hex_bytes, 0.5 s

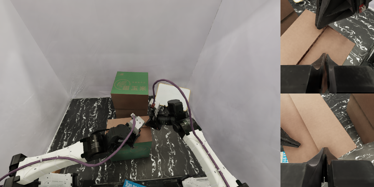R 45 580 343, -85 42 31, 39 12 91, 0. L 0 589 282, 66 45 61, 68 1 -74, 0. Camera 867, 1 71 71, 100 -1 0

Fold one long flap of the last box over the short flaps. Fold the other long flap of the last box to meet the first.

7907DA81E7997B9783FFF80080F7FF800800800FFF
